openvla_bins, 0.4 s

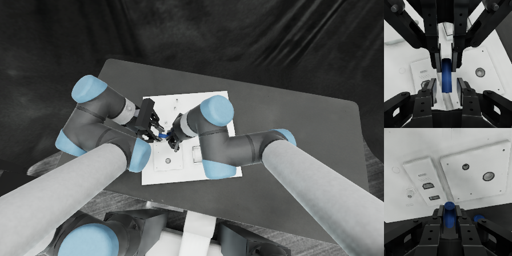R -78 28 693, -49 25 83, -18 91 -37, 13. L -120 21 696, 49 41 77, -18 91 -37, 29. Camera 758, 0 -37 -93

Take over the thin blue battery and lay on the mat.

128 128 128 128 128 128 0 128 128 128 127 127 127 0
